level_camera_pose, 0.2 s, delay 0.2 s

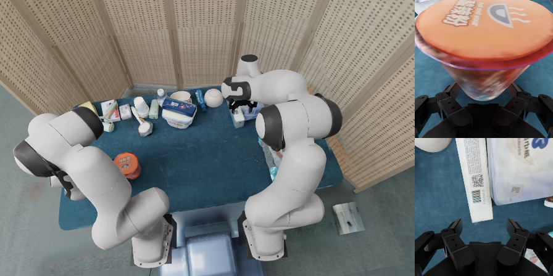R 180 1042 690, 3 99 -13, 100 -1 9, 75. L -402 1157 400, 72 62 30, 39 -1 -92, 85. Camera 1173, 0 89 46, 100 0 0
R545761423503599487600499509075 L399789350572562530539499408085

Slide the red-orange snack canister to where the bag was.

R543767422501600495598500521074 L399789350572562531539500408085
